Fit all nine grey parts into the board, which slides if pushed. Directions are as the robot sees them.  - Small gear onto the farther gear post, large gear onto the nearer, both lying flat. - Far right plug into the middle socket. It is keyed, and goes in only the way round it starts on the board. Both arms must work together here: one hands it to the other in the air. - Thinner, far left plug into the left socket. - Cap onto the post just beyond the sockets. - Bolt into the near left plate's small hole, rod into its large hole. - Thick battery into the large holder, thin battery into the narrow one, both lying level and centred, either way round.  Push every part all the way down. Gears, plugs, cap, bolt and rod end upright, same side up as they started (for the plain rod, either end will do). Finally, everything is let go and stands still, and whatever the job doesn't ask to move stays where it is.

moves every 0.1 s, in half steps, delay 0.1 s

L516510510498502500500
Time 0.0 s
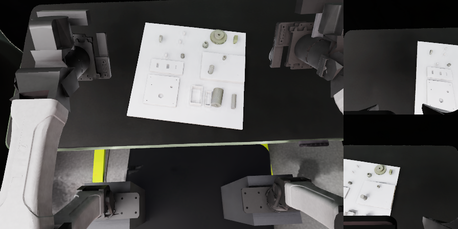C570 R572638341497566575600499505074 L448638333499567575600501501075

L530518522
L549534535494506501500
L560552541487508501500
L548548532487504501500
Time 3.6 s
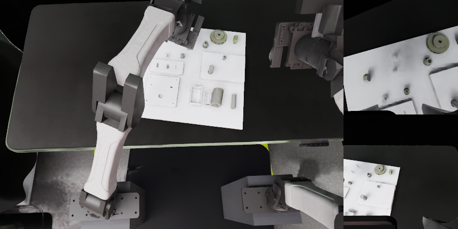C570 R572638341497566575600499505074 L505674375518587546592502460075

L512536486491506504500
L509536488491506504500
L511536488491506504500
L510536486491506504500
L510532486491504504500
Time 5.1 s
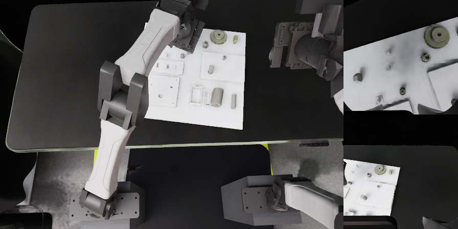C570 R572638341497566575600499505074 L507680374518589542591502458038

L507544506
L507538506498502501507
L508528508
L510522509
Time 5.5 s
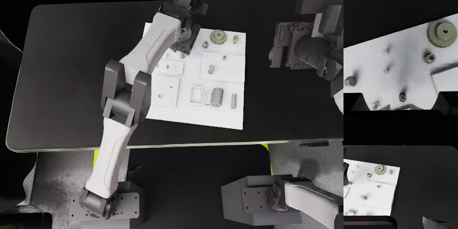C570 R572638341497566575600499505074 L507687374517590540591502458035

L510516509
L509518504500502500500
L509520504
L511518507
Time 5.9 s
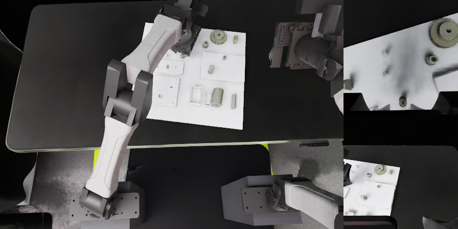C570 R572638341497566575600499505074 L507689375517590539591502458035

L513514507
L513508507
L511502505
L511500505
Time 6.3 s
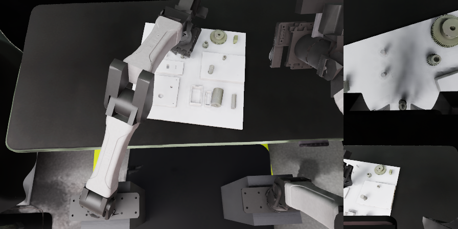C570 R572638341497566575600499505074 L508691375516591539591502458035

L511500507
L511498507
L509500504
L508500502
L504502499
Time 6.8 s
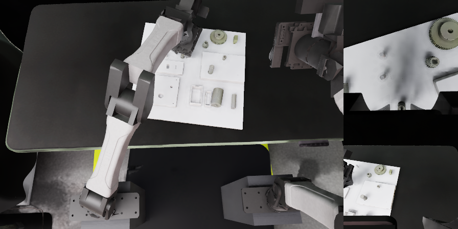C570 R572638341497566575600499505074 L509691376517590540590502457035

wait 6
L498504500
L498504500
hold
hold
L498502500498500500465
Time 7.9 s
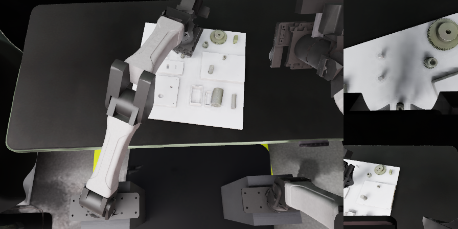C570 R572638341497566575600499505074 L509691376518590540590502457035

L498502500498500500465
L498500500498500500480
L498498500500498500491
L498498501500500500491
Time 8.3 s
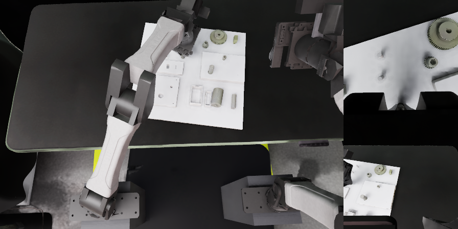C570 R572638341497566575600499505074 L509691376518590540590502457010

L498498500500500500491
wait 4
L498480500
L498460500
L489438503507496498491
L479422511514494495491
L466428506516492494491
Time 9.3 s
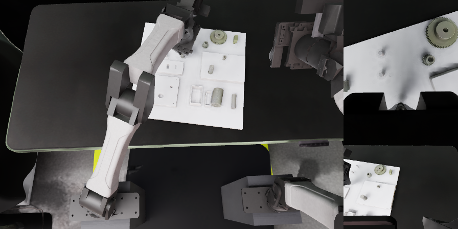C570 R572638341497566575600499505074 L509689374517591538590501457010

L455424506520490493491
L445428505523488491491
L440440502523488491491
L441460496518488494491
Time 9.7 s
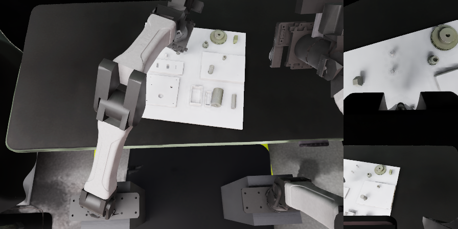C570 R572638341497566575600499505074 L503683376519586548592501461010

L446472493514490495491
L456476494511492497491
L468480494509494496491
L480478497509496496491
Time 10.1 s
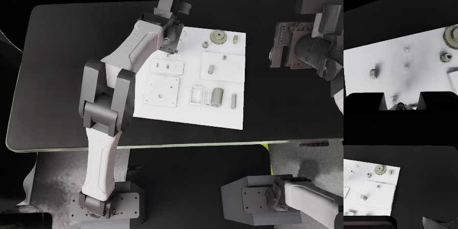C570 R572638341497566575600499505074 L496685375518584551594501465010

L486478499509498496491
L488476499509498498491
L485476501509498498491
L484482500509498498491
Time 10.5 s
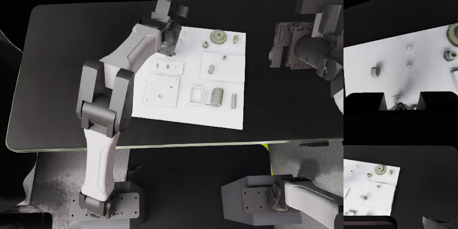C570 R572638341497566575600499505074 L496686375519583552594501465010

L484484500507498498491
L484484498506496499491
L484484498
L484484498
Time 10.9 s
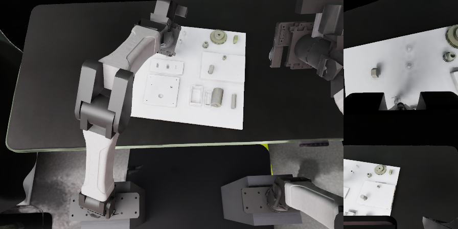C570 R572638341497566575600499505074 L496686375520582553594500465010

L484484498
L484484496
L486484497
L489484502
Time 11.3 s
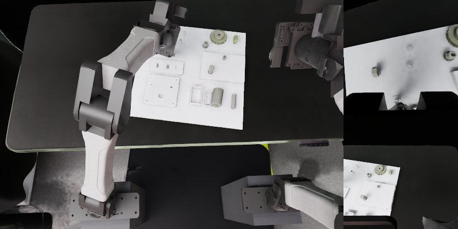C570 R572638341497566575600499505074 L495686374519582553594500465010

L495484505
L499484504
L501488502
L501494502
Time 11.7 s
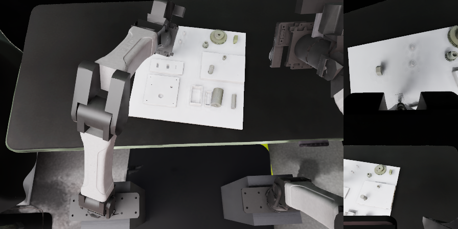C570 R572638341497566575600499505074 L494684374519581555594501466010

hold
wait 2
L502504500
L500508502
L498510500
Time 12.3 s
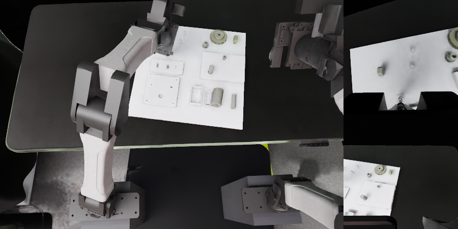C570 R572638341497566575600499505074 L494684375519581556594501466010

L498514500
L497518497
L499520498
L497522495
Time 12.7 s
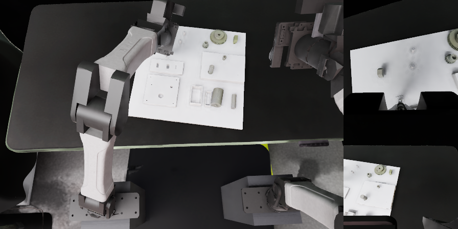C570 R572638341497566575600499505074 L494684375519580557594501466010

L497522495
L497520495
L499516498
L499516498
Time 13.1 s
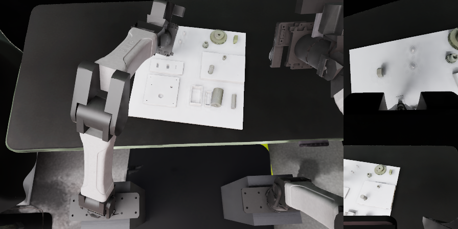C570 R572638341497566575600499505074 L494685375519580557594501466010

L500516500
L501516502
L501516504
L503516505
L504516507
L504516507
L506516510
L506518510
L506522510
L504524507489500502491
L504526507485500504491
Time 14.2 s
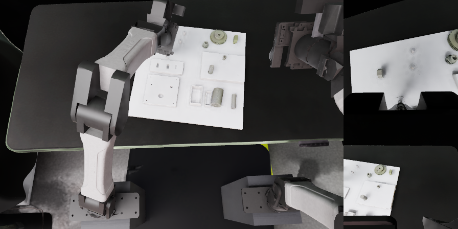C570 R572638341497566575600499505074 L494685375519581556594501466010

L506522510485500504491
L505520512487500503491
L506520510486500505491
L506522510485500504491
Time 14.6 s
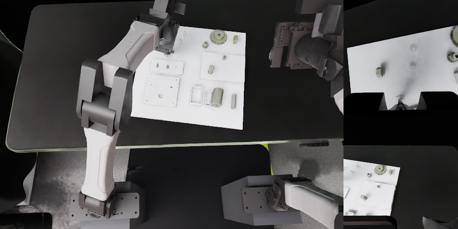C570 R572638341497566575600499505074 L494685375517585549594501466010

L506524510487500503491
L504524507489500503491
L505524505489500503491
L505524505491500502491
